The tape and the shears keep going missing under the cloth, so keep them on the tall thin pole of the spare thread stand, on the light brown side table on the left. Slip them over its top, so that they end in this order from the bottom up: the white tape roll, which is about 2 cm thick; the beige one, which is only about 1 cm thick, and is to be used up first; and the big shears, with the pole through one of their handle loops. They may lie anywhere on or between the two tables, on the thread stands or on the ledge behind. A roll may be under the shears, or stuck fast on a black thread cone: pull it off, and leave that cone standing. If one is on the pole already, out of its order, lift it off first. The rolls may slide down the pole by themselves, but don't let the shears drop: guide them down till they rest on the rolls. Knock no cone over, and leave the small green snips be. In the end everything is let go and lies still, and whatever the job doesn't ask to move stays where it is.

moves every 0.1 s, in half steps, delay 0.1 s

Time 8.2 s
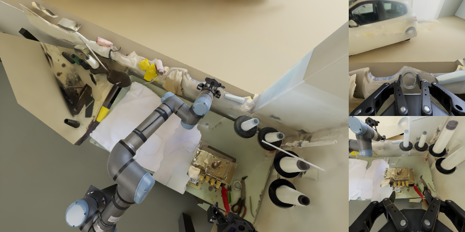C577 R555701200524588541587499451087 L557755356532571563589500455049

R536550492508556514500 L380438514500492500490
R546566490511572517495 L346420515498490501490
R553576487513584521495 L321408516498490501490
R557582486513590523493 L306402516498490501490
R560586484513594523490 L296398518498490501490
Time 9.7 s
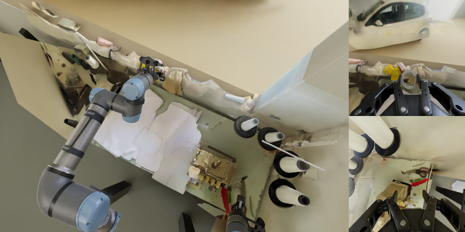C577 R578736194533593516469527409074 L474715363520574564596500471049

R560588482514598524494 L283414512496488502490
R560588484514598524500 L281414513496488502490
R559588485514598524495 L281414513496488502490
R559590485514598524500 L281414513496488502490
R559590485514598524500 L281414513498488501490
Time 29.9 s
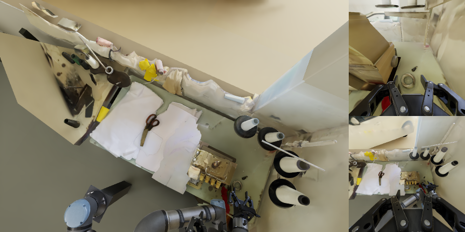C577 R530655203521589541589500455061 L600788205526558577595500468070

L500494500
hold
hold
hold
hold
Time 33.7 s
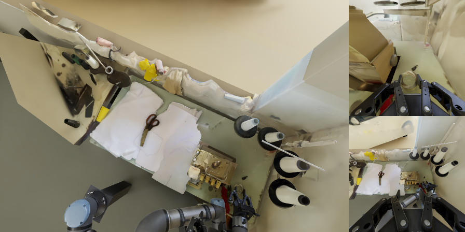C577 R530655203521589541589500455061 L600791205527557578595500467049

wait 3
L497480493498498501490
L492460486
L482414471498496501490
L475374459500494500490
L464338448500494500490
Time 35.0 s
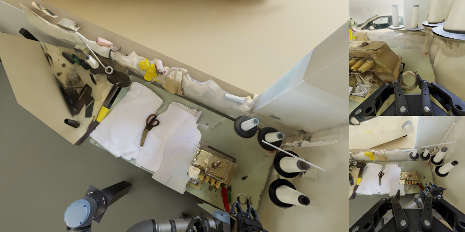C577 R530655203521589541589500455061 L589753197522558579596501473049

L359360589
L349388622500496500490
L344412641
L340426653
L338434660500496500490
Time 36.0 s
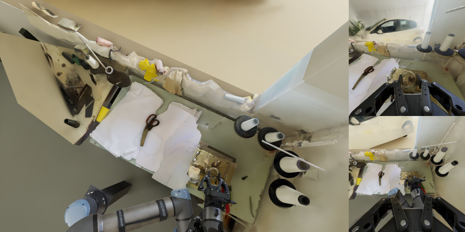C577 R530655203521589541589500455061 L542726240519558579597501476049

L338442665503498501490
L340442664
L339440662501498502490
L339440662
L339440662500496500490
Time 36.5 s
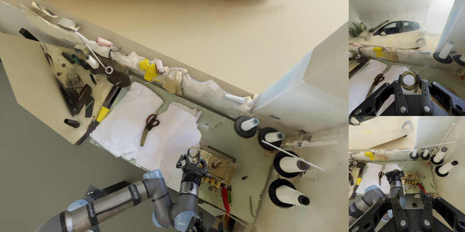C577 R530655203521589541589500455061 L521718262518557580597502477049

L338440665
L338440665
L338440665
L338440665
L340440664502498499490
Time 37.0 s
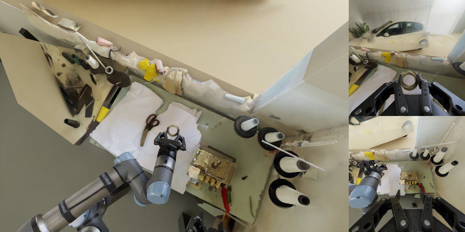C577 R530655203521589541589500455061 L497709287517557580598501479049

L339442662
L337442663
L337442663503496501490
L337440663
L336438666
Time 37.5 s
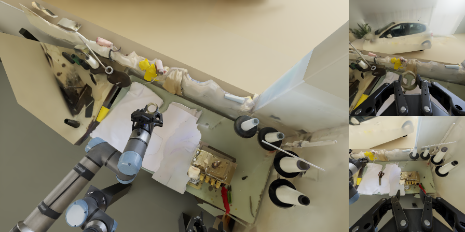C577 R530655203521589541589500455061 L470699315515557581598502480049

L335440664501496502490
L335440664
L334444665500494500490
L334446665500494500490
L334446665500494500490
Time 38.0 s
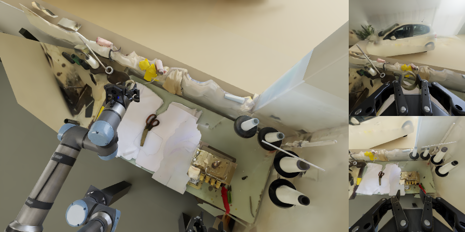C577 R530655203521589541589500455061 L448691337514557581598502482049

L334446665500494500490
L332448665501494502490
L332448665501494502490
L332448665501494502490
L335452662500494500490
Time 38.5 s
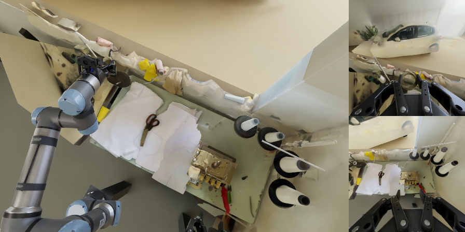C577 R530655203521589541589500455061 L423683362511557582599503485049

L336456659500494500490
L346472647
L356484634
L372502616
L387516604
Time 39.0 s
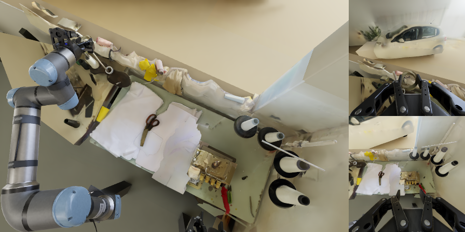C577 R530655203521589541589500455061 L400678384509556582599503488049

L414536576
L442554554
L464570534
L479580522
L487584516
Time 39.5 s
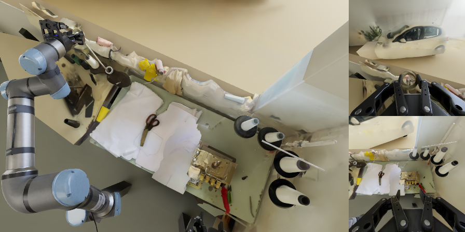C577 R530655203521589541589500455061 L390684393508556582599503488049

L492582512
L495562509
L496542506
L497526503
L497516503
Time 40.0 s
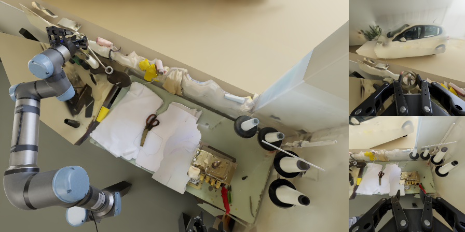C577 R530655203521589541589500455061 L389693394508556582599503488049

L499510503
L499508503
L499506503
L498504501
hold
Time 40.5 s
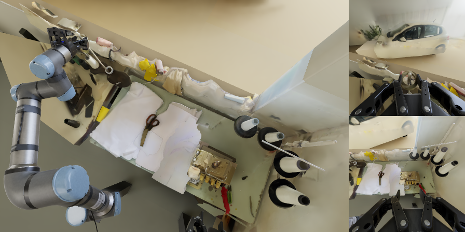C577 R530655203521589541589500455061 L389694394509556582599503488049

hold
hold
hold
L500498500500500500521
L500498500500500500521
L500498500500500500521
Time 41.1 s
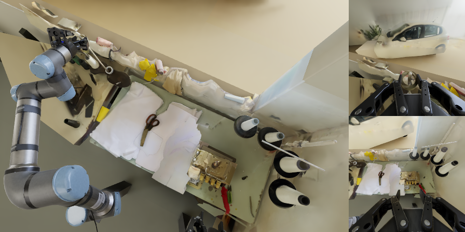C577 R530655203521589541589500455061 L389694394509557582599503488049

L500498500500500500521
L497498477500500500521
L495498457500500500507
L496504409
L498510372
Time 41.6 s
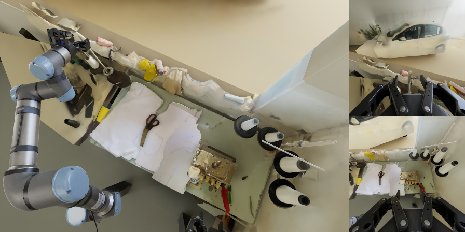C577 R530655203521589541589500455061 L389695391509557582599503488069

L527544349489506505500
L553574338480512508500
L583604341470516510500
L603626344464520512500
L615636348460520514495
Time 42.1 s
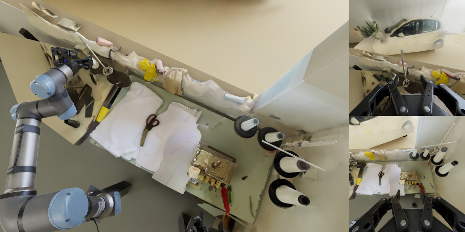C577 R530655203521589541589500455061 L395704369510564576598504483070

L621642352460522514495
L624644353458522515494
L624646353458522515490
L624646353458522515494
L624646353458522515500
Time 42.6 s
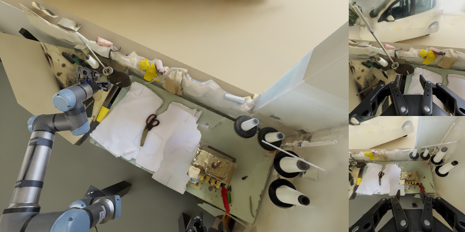C577 R530655203521589541589500455061 L414726347513580559595506471065

L624646353458522515500
L622644354458522515500
L622644354458522515500
L622644354458522515500
L622646354458522515500
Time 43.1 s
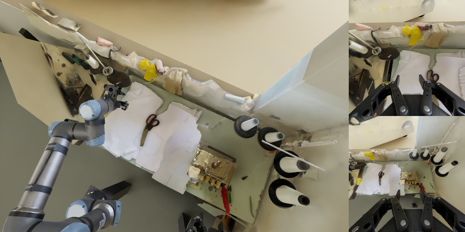C577 R530655203521589541589500455061 L432747325512591539591506459062

L621648352458522515500
L621648352458522515495
L620648354458522515495
L598654380466518512494
L577660408473514509490
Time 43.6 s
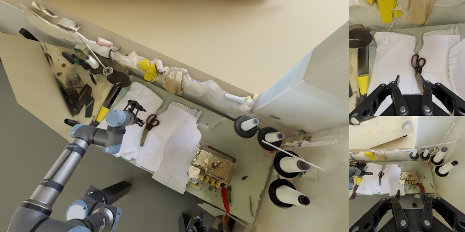C577 R530655203521589541589500455061 L451769304509598517585502448060

L551640440483508505500
L531618466491504504500
L517580482
L509550490
L505528496
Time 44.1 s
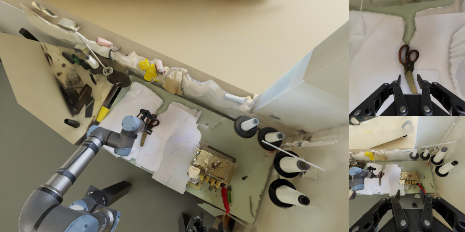C577 R530655203521589541589500455061 L457787297507599510583500445052

L501514497
L501508497
L499504498
L499504498
L500502500
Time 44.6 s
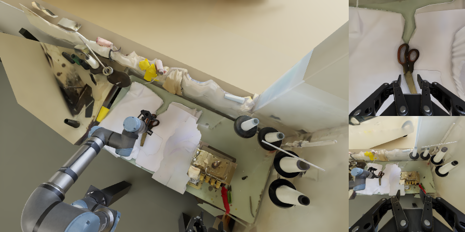C577 R530655203521589541589500455061 L457789297506599510583500445052

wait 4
L502516504
L502536506502502499500
L505550507
L504562505
L504560505
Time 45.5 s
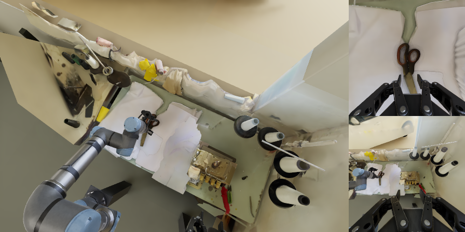C577 R530655203521589541589500455061 L457794297507599510583500444052

L503558503
L503542501
L500528500
L500516500499500498460
L500508500499500498460
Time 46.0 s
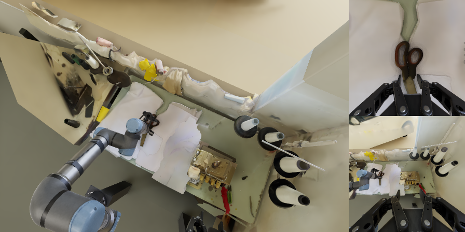C577 R530655203521589541589500455061 L458800298507599510583500444052

L500504500499500498460
hold
L500500500500500500460
L499500498500500500460
L499488498500500500460
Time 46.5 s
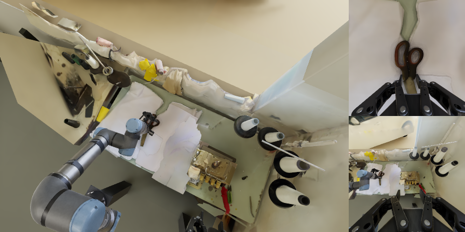C577 R530655203521589541589500455061 L458801298507599510583500444044

L499474498
L499452498
L497432499
L498430501
L498434501
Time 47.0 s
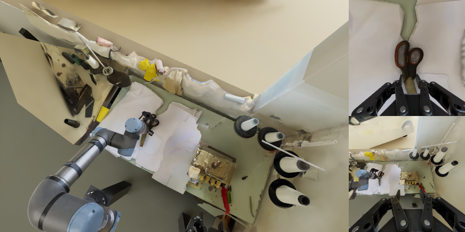C577 R530655203521589541589500455061 L457795297507599510583499444044

L500452500
L500468500
L501480502
L501486502
L502490504
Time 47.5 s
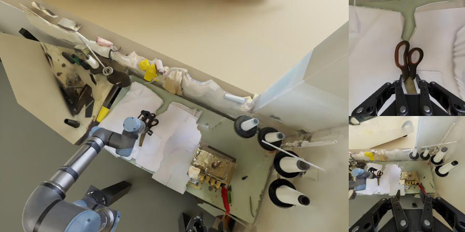C577 R530655203521589541589500455061 L457790297507599510583499444044

L502492504
L502494504
L501496502
hold
hold
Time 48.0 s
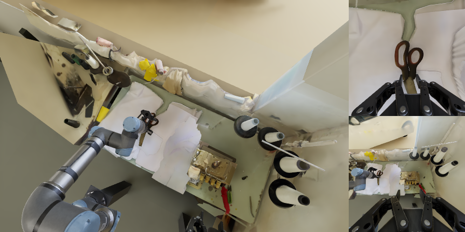C577 R530655203521589541589500455061 L457789297508599510583500444044

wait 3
L493482509502496499490
L485464521503492501490
L466426544504482500490
L451392565506476500490
L437358584510468498490
L428336598512462497490
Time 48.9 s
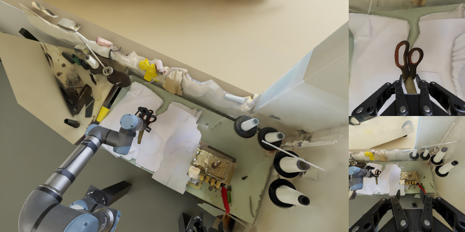C577 R530655203521589541589500455061 L453780303507599513587501450044

L420320606512460497490
L417312609512458497490
L414308613512456497490
L414308613512456497490
L414306613512456497490
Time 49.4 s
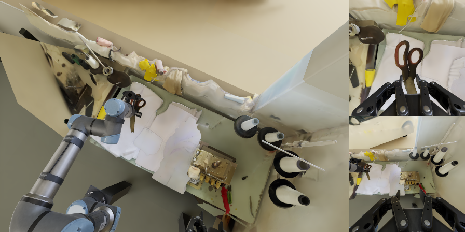C577 R530655203521589541589500455061 L441753320504598520595502470044

L413306611512456497490
L413306611512456497490
L411308611512456497490
L412310613512456497490
L412310613512456497490
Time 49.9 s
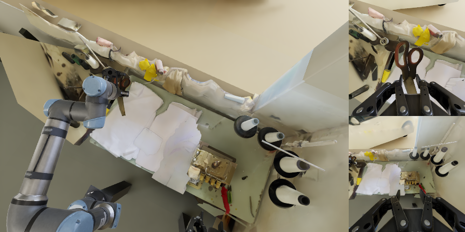C577 R530655203521589541589500455061 L427720339500596528600502495044

L412310613512456497490
L412310613512456497490
L407320617512458497490
L403330623512458497490
L398380632510468498490
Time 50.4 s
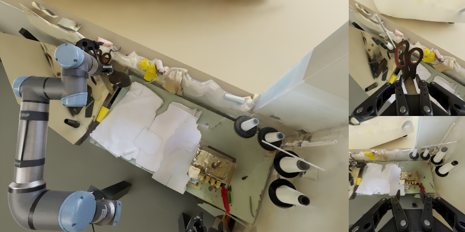C577 R530655203521589541589500455061 L415694355495594533599500515044

L393428636506478500490
L408468619504488498490
L423494598502494499490
L447504567
L469508541
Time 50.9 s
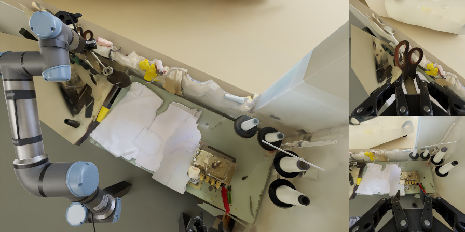C577 R530655203521589541589500455061 L401685373492593535597499525044

L483508522
L492506512
L496504506
L497504503
L499504503
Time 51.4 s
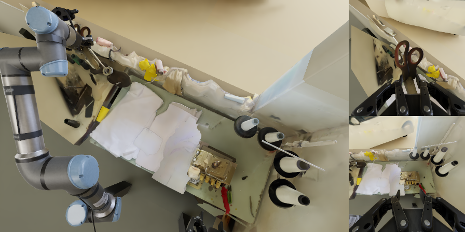C577 R530655203521589541589500455061 L400686375492593535597499525044

hold
hold
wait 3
L500510500499500503490
L500522500
L500534500
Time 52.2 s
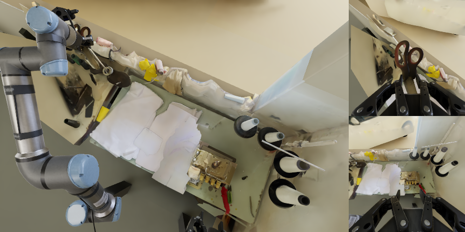C577 R530655203521589541589500455061 L400687375492593535597499525044

L502542499
L502542499
L502544499
L500550500
L501558502
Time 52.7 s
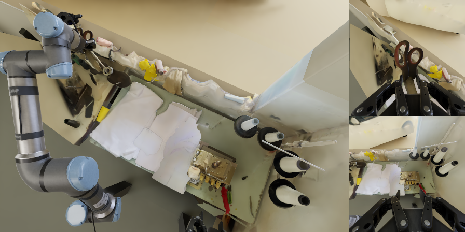C577 R530655203521589541589500455061 L400694376491593534597500525044

L500574504
L500588504
L500606504
L497620503501504502490
L496630502
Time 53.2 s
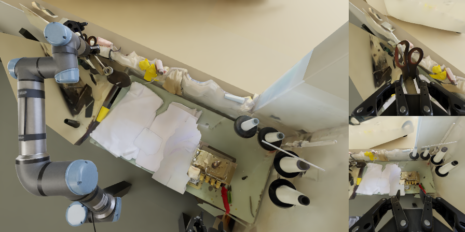C577 R530655203521589541589500455061 L399707377491593534597500525043

L496638502501508502490
L496642500501508502490
L496644500500508500490
L496644500502508499490
L496644500502508499490
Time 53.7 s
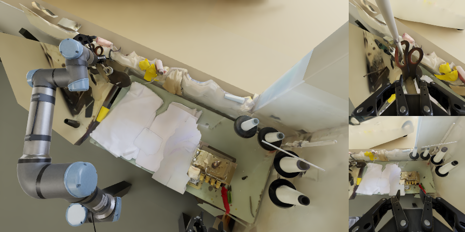C577 R530655203521589541589500455061 L399728377492593535598501521043

L490636497502520499490
L483628494504530500490
L475620493504542500490
L468614491506550500490
L465608493506554500490
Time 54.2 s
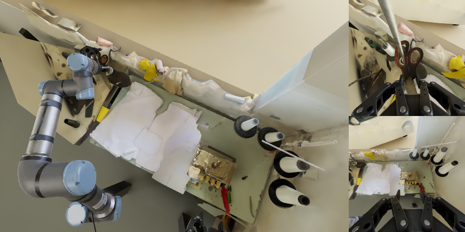C577 R530655203521589541589500455061 L396750376498593538600500504043

L463606493506558500490
L462606496506558498490
L462606498506560498490
L461606501507560497490
L463604504507560497490
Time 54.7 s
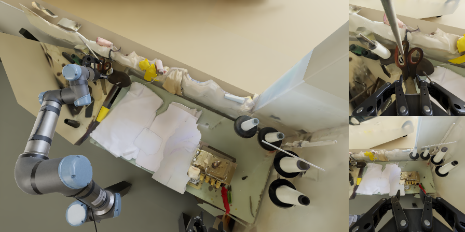C577 R530655203521589541589500455061 L391764376510592539597499476043

L464602506507556497490
L464598508505554496490
L473582507505544496490
L479566506505532496490
L487552505505522496490
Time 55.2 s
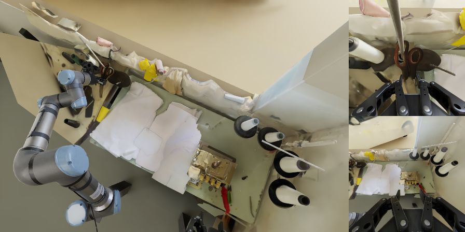C577 R530655203521589541589500455061 L386779377523590537587499450043

L493544505505514496490
L495538504505508496490
L497536503505506496490
L499526503
L500518500
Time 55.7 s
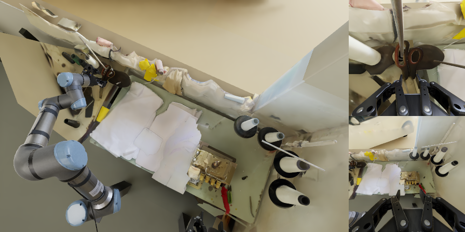C577 R530655203521589541589500455061 L385784378527589538584498446043

L500512500
L500506500
L500504500
hold
hold
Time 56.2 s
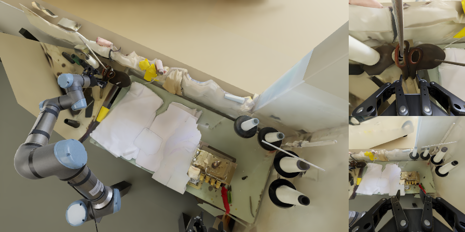C577 R530655203521589541589500455061 L385785378527588538584498445043

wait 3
L500502500
L500504500
L500506500
L500506500
L500506500
L500506500
L500506500
L500506500
